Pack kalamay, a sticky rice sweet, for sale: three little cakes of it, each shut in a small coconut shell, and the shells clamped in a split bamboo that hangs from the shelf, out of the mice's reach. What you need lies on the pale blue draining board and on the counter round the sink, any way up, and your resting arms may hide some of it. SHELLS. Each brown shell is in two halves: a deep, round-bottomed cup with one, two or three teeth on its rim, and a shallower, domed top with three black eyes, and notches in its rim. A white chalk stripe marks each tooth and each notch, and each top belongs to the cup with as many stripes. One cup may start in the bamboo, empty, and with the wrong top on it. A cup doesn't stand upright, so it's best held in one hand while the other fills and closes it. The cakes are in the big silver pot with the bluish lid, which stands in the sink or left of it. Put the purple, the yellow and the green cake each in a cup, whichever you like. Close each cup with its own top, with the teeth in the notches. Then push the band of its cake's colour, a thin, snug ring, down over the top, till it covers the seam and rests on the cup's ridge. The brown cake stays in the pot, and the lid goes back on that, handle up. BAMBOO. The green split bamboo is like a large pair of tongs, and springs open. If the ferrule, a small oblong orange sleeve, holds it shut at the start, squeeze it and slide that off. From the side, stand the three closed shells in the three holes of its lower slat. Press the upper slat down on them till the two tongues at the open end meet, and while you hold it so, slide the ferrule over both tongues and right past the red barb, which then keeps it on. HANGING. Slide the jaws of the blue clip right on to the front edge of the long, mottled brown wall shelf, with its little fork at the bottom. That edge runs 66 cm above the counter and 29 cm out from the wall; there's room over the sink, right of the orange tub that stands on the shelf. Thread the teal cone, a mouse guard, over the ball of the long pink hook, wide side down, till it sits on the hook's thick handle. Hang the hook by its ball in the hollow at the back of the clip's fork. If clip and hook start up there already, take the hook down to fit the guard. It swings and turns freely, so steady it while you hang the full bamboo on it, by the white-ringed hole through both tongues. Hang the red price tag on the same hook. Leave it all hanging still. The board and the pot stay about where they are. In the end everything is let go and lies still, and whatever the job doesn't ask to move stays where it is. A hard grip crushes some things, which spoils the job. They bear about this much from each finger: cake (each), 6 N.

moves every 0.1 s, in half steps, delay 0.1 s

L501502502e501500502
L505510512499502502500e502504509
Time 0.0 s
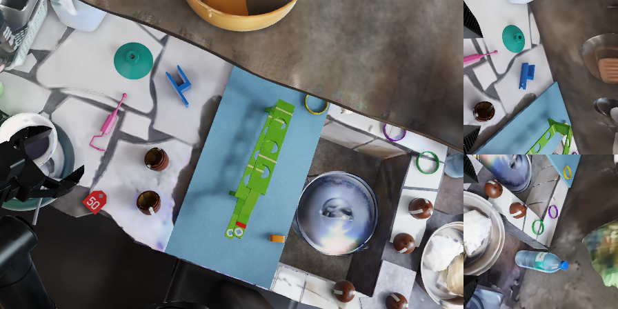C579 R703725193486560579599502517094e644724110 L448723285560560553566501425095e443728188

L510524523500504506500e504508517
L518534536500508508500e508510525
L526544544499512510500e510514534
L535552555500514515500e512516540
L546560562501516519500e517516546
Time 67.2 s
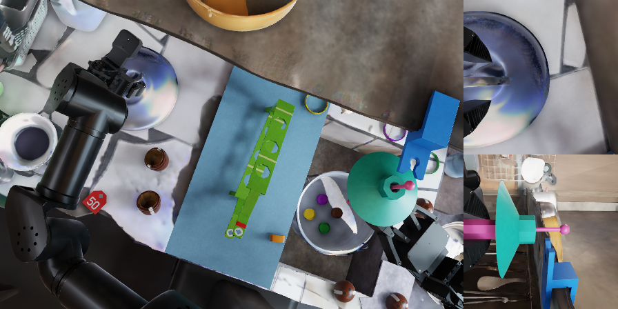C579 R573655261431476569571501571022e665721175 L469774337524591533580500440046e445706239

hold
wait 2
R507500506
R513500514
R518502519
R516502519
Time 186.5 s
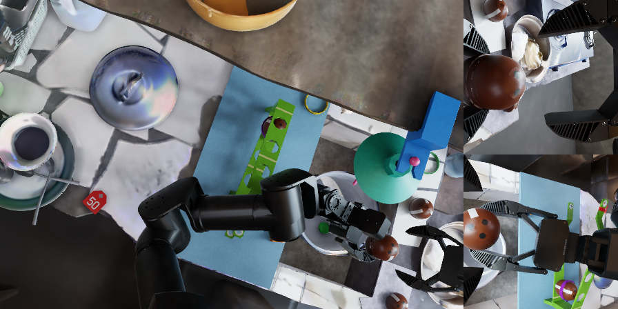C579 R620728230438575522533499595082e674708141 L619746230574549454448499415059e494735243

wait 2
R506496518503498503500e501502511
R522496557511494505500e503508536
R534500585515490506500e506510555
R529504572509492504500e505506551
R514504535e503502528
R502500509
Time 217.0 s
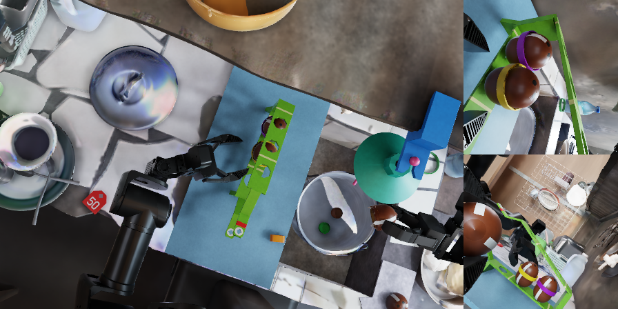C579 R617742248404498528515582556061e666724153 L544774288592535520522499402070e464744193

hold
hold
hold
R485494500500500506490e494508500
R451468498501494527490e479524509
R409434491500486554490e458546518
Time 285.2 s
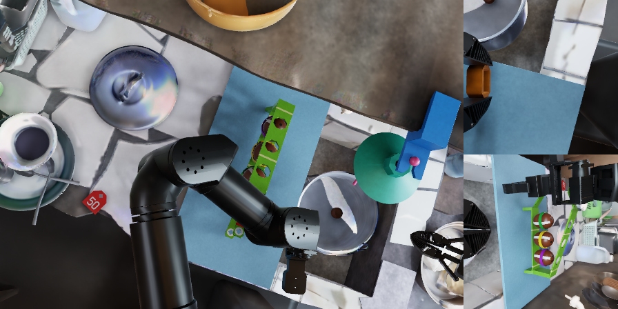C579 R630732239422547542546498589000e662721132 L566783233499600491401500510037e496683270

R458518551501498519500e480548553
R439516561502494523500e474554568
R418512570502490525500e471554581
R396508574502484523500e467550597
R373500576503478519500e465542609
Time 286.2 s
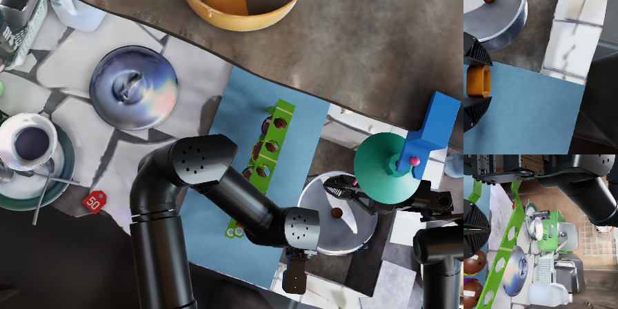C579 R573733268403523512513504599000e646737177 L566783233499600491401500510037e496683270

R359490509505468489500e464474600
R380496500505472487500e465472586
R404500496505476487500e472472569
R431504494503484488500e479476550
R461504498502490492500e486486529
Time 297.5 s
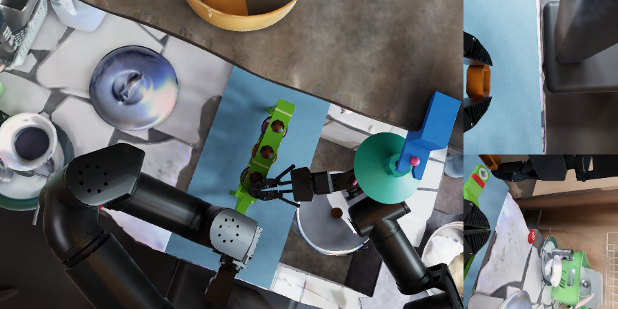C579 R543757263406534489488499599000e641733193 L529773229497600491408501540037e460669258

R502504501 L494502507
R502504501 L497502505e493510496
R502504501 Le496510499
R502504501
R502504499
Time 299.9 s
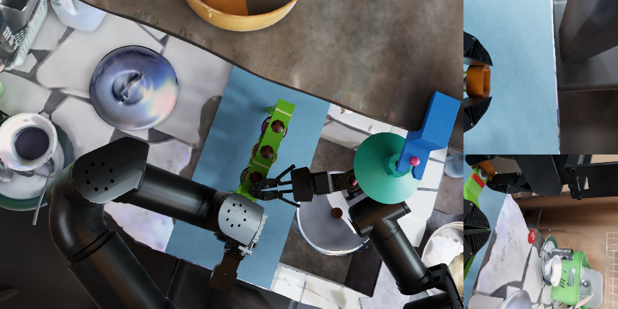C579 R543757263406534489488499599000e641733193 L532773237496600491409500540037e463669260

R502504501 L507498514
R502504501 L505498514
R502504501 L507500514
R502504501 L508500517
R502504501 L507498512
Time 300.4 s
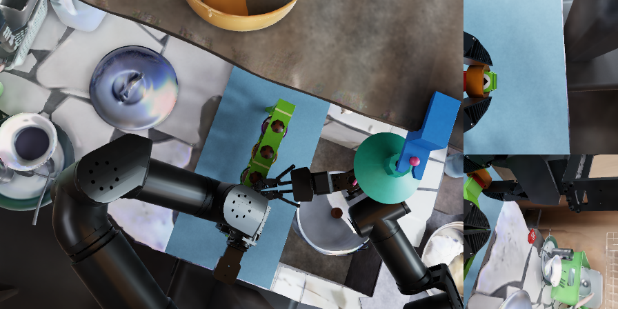C579 R543757263406534489488499599000e641733193 L534773241496600491409500541037e465668261

R502504501 L505498512
R502504499 L505500512
R502504501 L506500510
R502504501 L506500510
R502504501 L504500509
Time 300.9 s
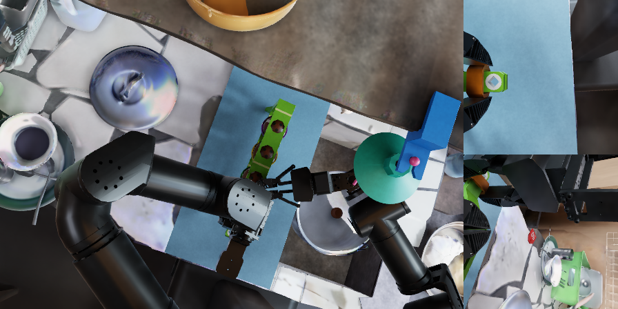C579 R543757263406534489488499599000e641733193 L535773243496600491409500541037e466667262

R502504501 L502500507
R502504499 L503500505
R502504501 L504500507
R502504501 L504500507
R502504501 L501500502
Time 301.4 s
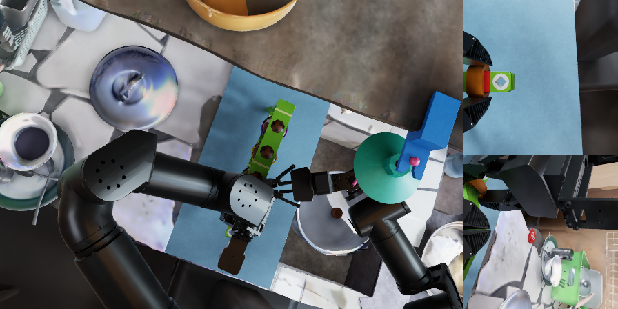C579 R543757263406534489488499599000e641733193 L536773245496600492409500540037e467667262

R502504501 L501500502
R502504499 L503500503
R502504501 L503498505
R502504501 L503498505
R502504499 L503500505
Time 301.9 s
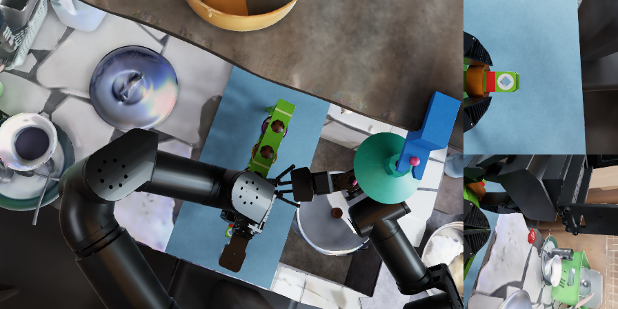C579 R543757263406534489488499599000e641733193 L536773246496600491409500540037e468667262

R502504499 L505500505
R502504501 L503500505
R502504501
R502504501
R502504501
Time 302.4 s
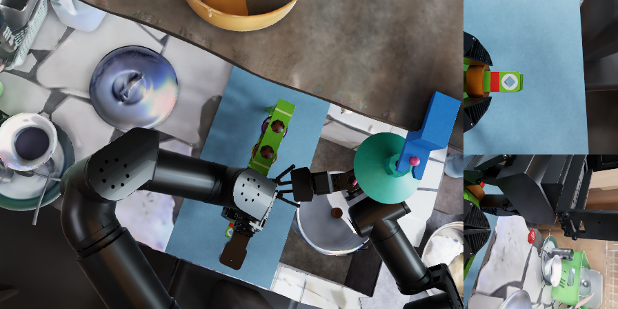C579 R543757263406534489488499599000e641733193 L537773247496600491409500540037e468667262

R502504499
R502504499
R502504501
R502504501
R502504501
R502504501
R502504499
R502504501
R502504501
R502504501
R502494501499502498540 L501500502500500500514
R502486501499502498540 L502500501500500500511
R501484496500498500535 L500500500501500498509
R497472497501498502517 L498488493
R497466497503498503506 L496476493
R494456500 L498470493
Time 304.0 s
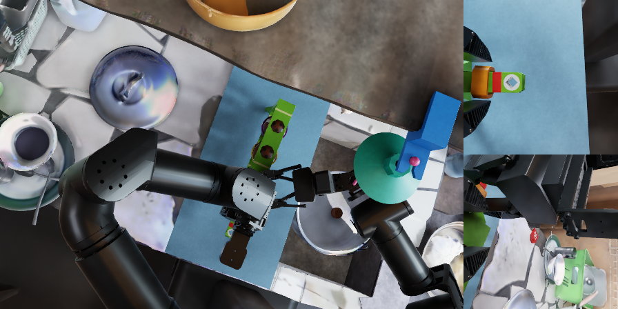C579 R544755263407535490490501599041e642732193 L537771247497600491408501540047e467666262

R494458500 L498470493
R496468501 L499480496
R496480499 L499488498
R496484499 L499492496
R494484498 L499490496
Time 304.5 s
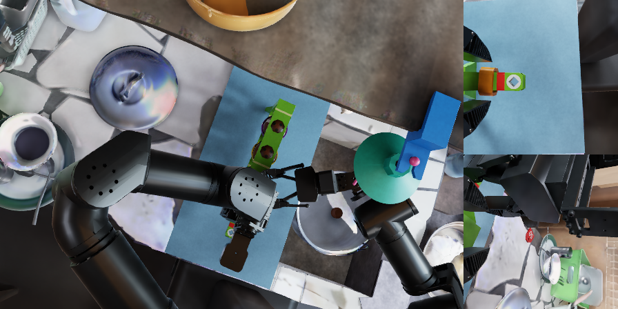C579 R544752263407535490490501599042e643732193 L537767247497600491408501540047e465664261

R494486498 L499490496
R494486498 L499492498
R496488499 L497492495
R496492499 L497492495
R498496499 L499494496
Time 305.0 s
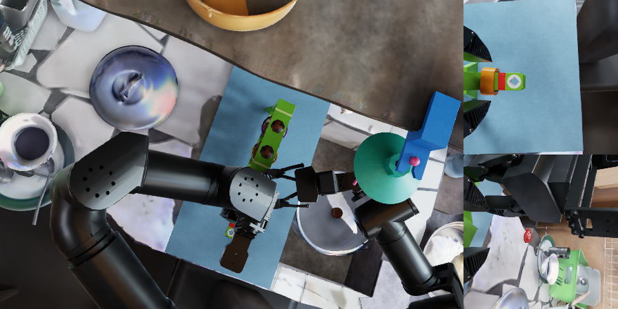C579 R543750263407534490489500599042e643732193 L536765247497600491408501540047e465663260

L499496498
hold
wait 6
R510484509498502501500e504496501
R537442526497510512500e517490496
R574388548496518522500e534484490
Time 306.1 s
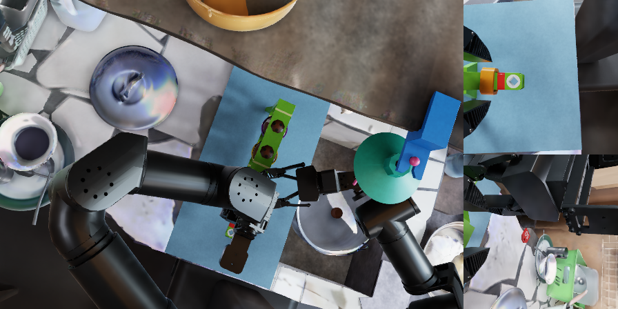C579 R545744264405530491491501600042e645730193 L536765246497600491408501540047e464663260

R611348558497524528500e548476483
R632312547500524533500e555470479
R642298525504522534500e557466473
R637302498508516531500e553466470
R619326479510510525500e546468473
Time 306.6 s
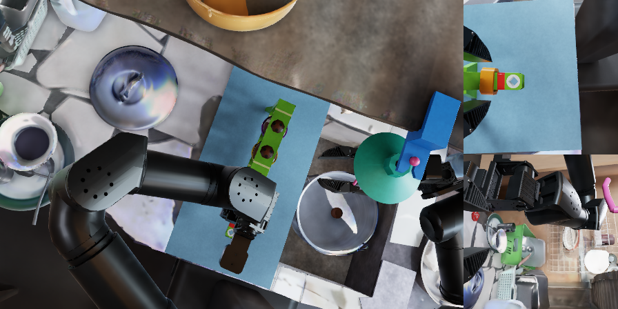C579 R577698272400500508508502600042e656724188 L536765246497600491408501540047e464663260

R589364469510506519500e535474478
R554418475506504510500e522484485
R521472489e508494494
R504498499
R498504499
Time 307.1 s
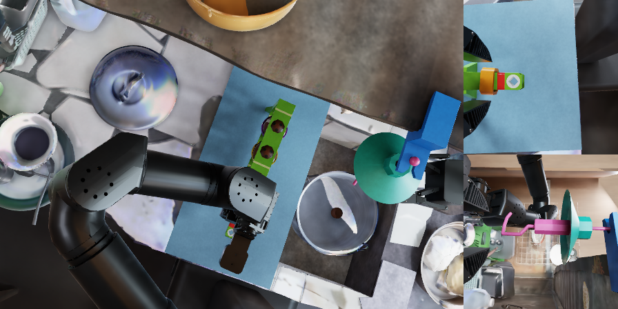C579 R589679268401491511511498599042e662720185 L536765246497600491408501540047e464663260

R498504499
R500504500
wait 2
R502480499498500506500e501496502
R512434493495498517500e504490509
R520398487493496525500e507482514
R520410489494498521500e505484512
R510458494498500508500e503492505
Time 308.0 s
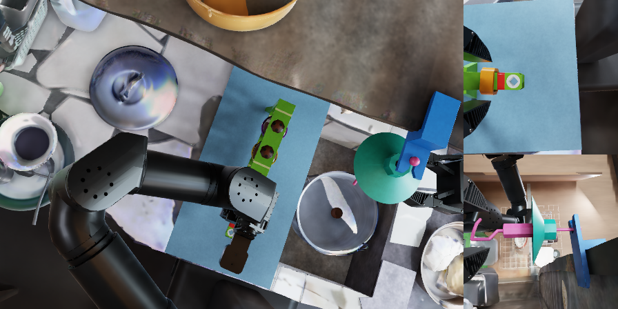C579 R592664265403478509508504600042e663718186 L536765246497600491408501540047e464663260

R502490501
hold
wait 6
L505498497498494499500e496506499
L517492492489482493500e477526492
L525482490481464487500e454550480
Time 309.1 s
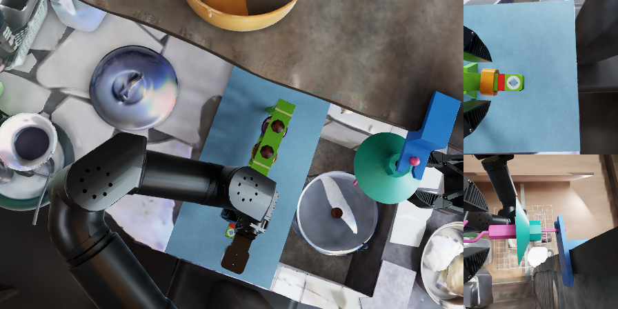C579 R592662265403477509509504600042e663717187 L538764245499599488407504535047e461666258

L523472498473448485500e431566463
L512466509467438483500e421570446
L490466522466434487500e417562431
L467468533469434492500e423546424
L454472534472442497500e433528423
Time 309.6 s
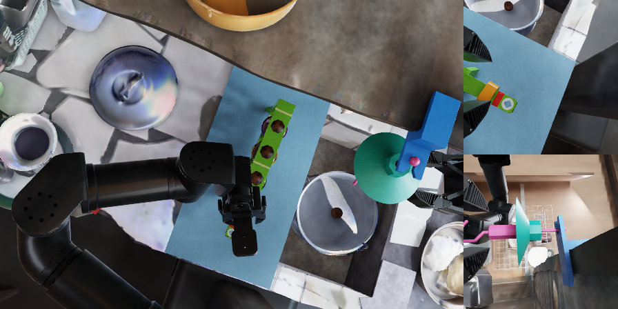C579 R592662265403477509509504600042e663717187 L538755248523592467404517480047e445679246

L451480529478454498500e451514435
L466488518487470501500e469504459
L485496509496488501500e488502482
hold
hold
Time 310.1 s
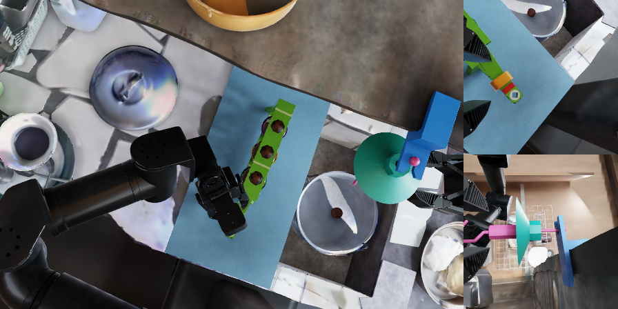C579 R592662265403477509509504600042e663717187 L531751251532588464411515457047e436682236

hold
hold
L501502504500498500500e500500500
L506500516499492498500e501502502
L516498533499482496500e503504503
L524496552500474494500e503506505
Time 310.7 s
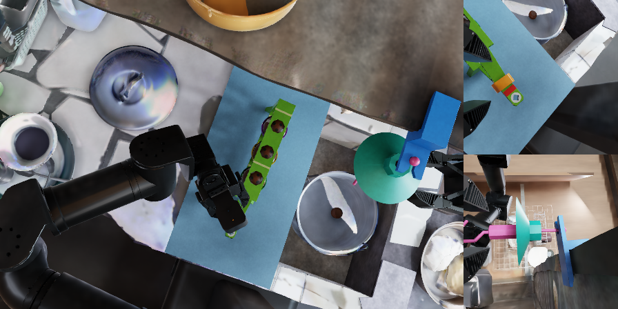C579 R592662265403477509509504600042e663717187 L532751255535587466414516452047e437682236

L527496565498468491500e505508505
L526494583497460489500e505510505
L524494599497454489500e505514505
L518494612497448489500e507516506
L508496622497444487500e505518503
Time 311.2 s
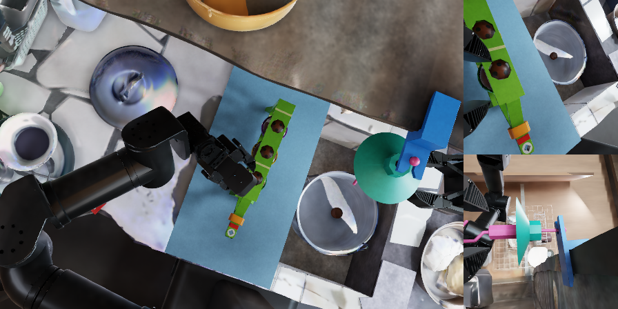C579 R592662265403477509509504600042e663717187 L539749277554582481439521423047e438685237

L493498630497440487500e504520501
L475502636495436488500e504524499
L455508635492432490500e502526499
L433516631490430491500e502526494
L412526622489432493500e500526492
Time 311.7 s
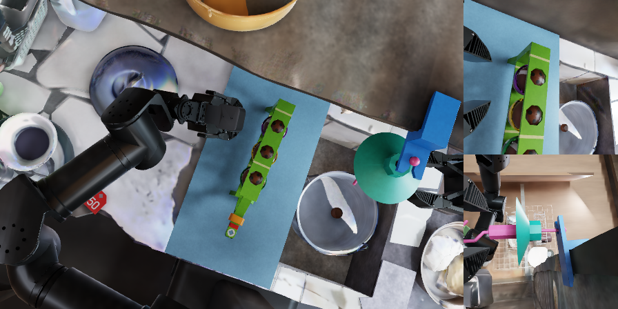C579 R592662265403477509509504600042e663717187 L531750312564576513495521402047e439690237

L395532609489432493500e499526489
L379540591486432496500e496526484
L368548571484436498500e496524483
L365552550484440500500e494522482
L362554530483442502500e493518480
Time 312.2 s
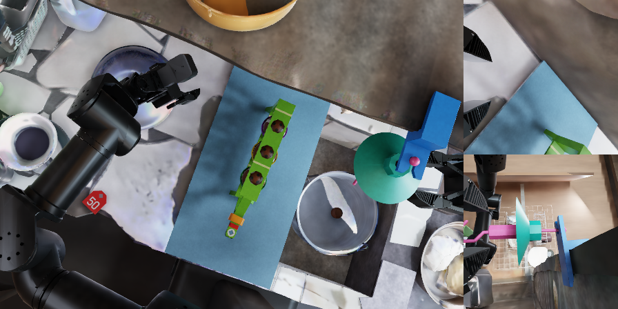C579 R592662265403477509509504600042e663717187 L500760334550578538551509414047e438696234

L370550514485448502500e493516480
L380548502485456502500e493514480
L395544491485462502500e494512484
L414534488487470503500e495508486
L437524488491478502500e495506488
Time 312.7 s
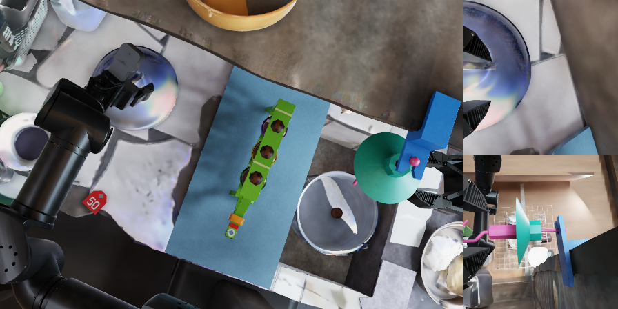C579 R592662265403477509509504600042e663717187 L472771334533584543579501438047e436699230

L463514492496488501500e496504491
L485508494e499502496
L497502497
hold
hold
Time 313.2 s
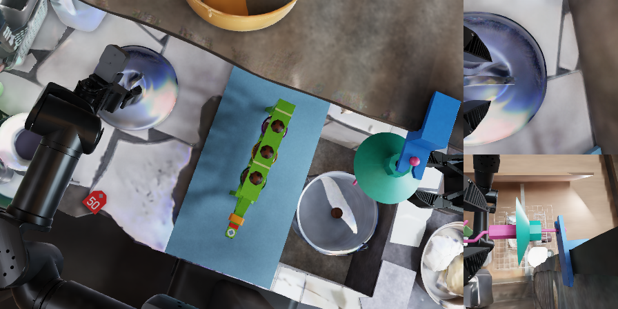C579 R592662265403477509509504600042e663717187 L467773333530585543582500443047e436700228

hold
L502502501502500499500e499506496
L508504502506500493500e498516485
L508506500511500490500e495526472
L499506496515500489500e492528461
L490504491515500491500e491524456
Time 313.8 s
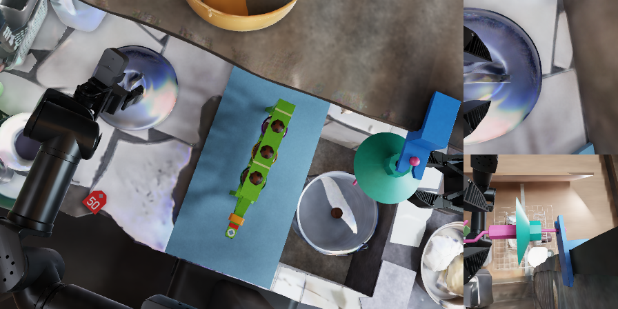C579 R592662265403477509509504600042e663717187 L469773334535579550582500442047e435703225

L486502490508498494500e494516469
L491500496e497506487
L498498501
hold
hold
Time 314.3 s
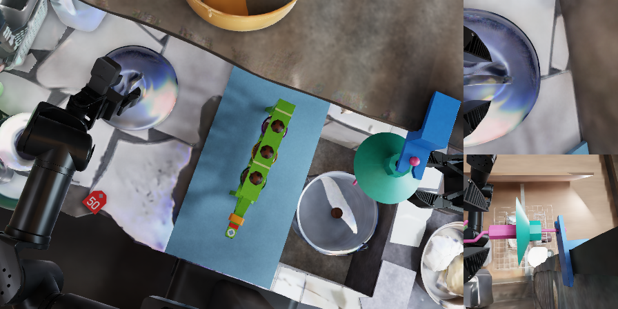C579 R592662265403477509509504600042e663717187 L467773333537577552582499443047e435706220

hold
L502510507
L507518512502498501500
L506514508
L506514510
L505516514
L508516510500498500500
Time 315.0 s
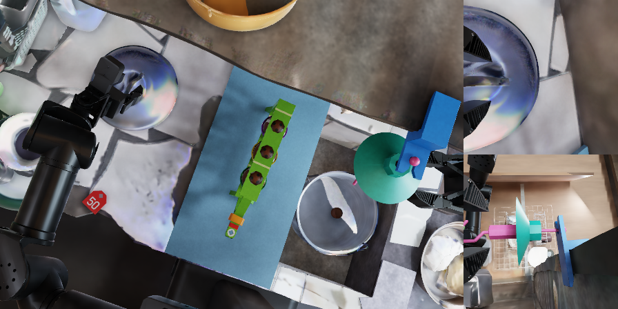C579 R592662265403477509509504600042e663717187 L468777335536576553583500444047e436708222

L508512510
L508512510
L508514510
L504510507
L501504502500500500460
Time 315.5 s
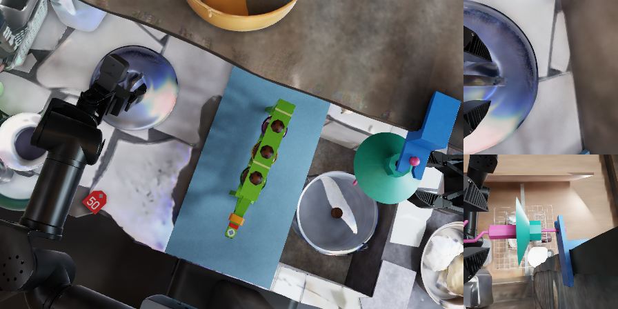C579 R592662265403477509509504600042e663717187 L470780338536576554583500445047e438711224

L500500500500500500460
L500500500500500500462
L500500500500500500481
L500500500500500500487
L500500500500500500487
